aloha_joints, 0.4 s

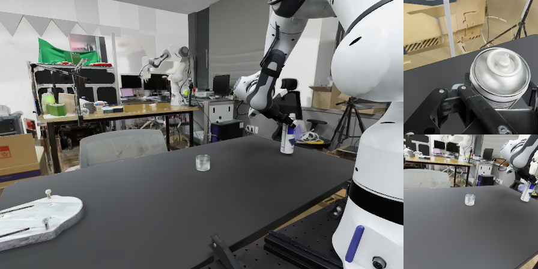R joints -21 42 -4 -95 -64 119 -54, 552 -439 149, -25 -78 -57, -95 30 1, 59. Camera -125 439 358, 84 -48 -24, -49 -87 0
[-0.362, 0.726, -0.066, -1.658, -1.123, 2.085, -0.944, 0.67]

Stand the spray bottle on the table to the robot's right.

[-0.362, 0.763, -0.069, -1.637, -1.135, 2.100, -0.926, 1.00]
